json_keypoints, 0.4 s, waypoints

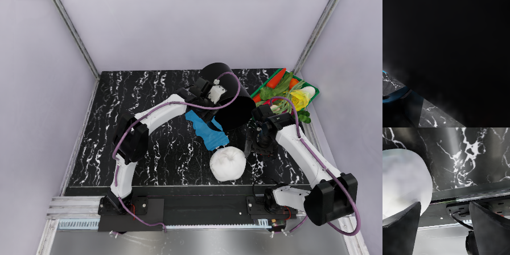R 166 -240 127, 14 0 -99, -22 -98 -3, 69. L 381 -47 118, 39 -46 -80, -78 -62 -3, 61. Camera -183 8 936, 52 1 -86, 0 -100 -2
{"right": {"points": [149.2, -239.8, 245.3, 175.8, -196.5, 127.9, 156.7, -283.1, 125.1]}, "left": {"points": [334.7, 7.5, 213.7, 349.5, -72.6, 116.7, 413.1, -22.3, 118.8]}}

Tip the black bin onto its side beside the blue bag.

{"right": {"points": [150.8, -241.5, 255.6, 180.5, -200.4, 138.1, 167.5, -288.6, 137.8]}, "left": {"points": [326.3, -10.3, 193.6, 331.2, -90.2, 95.6, 398.4, -46.4, 96.1]}}
